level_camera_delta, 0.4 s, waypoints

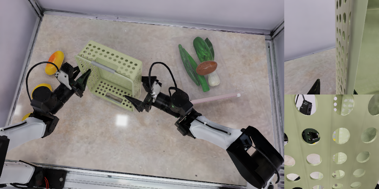R -20 751 279, -88 3 47, 47 6 88, 84. L -204 749 347, 57 5 82, 82 -1 -57, 34. Camera 920, 1 95 32, 100 -1 0

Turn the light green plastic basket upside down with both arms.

R495490502505501497493 L495491491504499498501
